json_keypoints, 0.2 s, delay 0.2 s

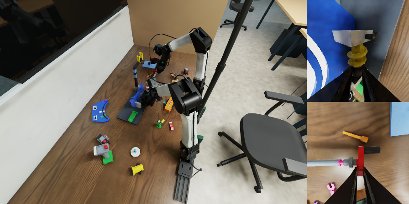R 343 -363 57, 25 -2 -97, -6 -100 0, 14. L 373 -15 46, 65 -1 -76, -76 6 -64, 21. Camera 117 508 782, 19 -59 -79, -95 -31 0
{"right": {"points": [313.1, -360.9, 172.7, 344.1, -346.3, 56.5, 342.0, -380.4, 56.6]}, "left": {"points": [295.2, -13.9, 137.2, 357.2, -14.0, 32.4, 388.2, -16.6, 58.7]}}

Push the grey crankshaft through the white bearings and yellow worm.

{"right": {"points": [313.2, -360.9, 172.7, 343.7, -353.3, 56.5, 342.4, -373.3, 56.6]}, "left": {"points": [298.3, -12.4, 142.0, 368.6, -16.3, 43.8, 389.7, -17.5, 63.1]}}
